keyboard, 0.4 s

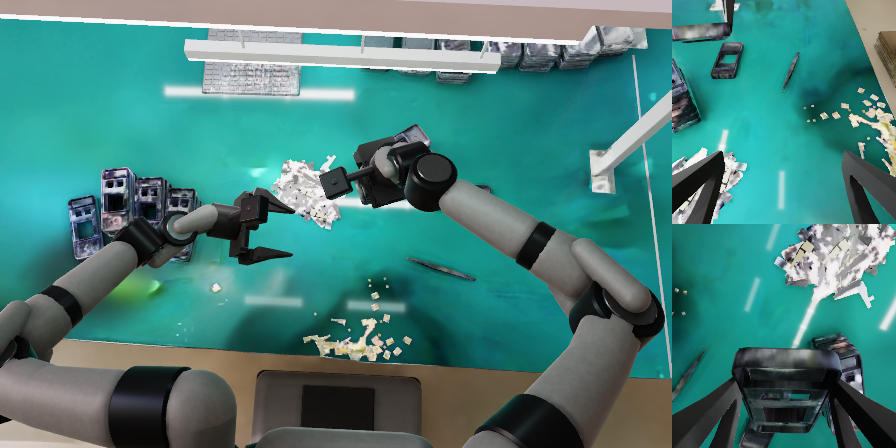R 72 980 384, -17 98 5, -33 -10 94, 54. L -78 995 303, 90 44 -3, -4 2 -100, 75. Camera 1169, 1 95 31, 100 -1 0

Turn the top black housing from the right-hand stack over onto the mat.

R> a8 r10 s13 k2 e4 j7 x10 L> d11 r2 w3 k1 l8
